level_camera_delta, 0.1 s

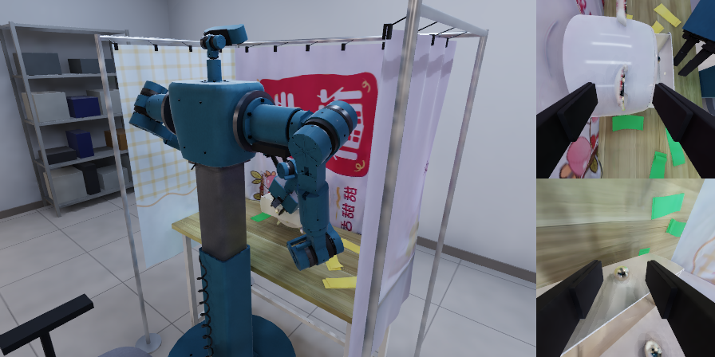R 40 594 1256, -28 80 53, -64 -56 52, 44. L 66 458 1440, 41 85 -34, -63 0 -78, 58. Camera 750, 0 34 94, 100 0 0

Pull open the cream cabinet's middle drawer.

R500505503500500501499 L502505499500500500499
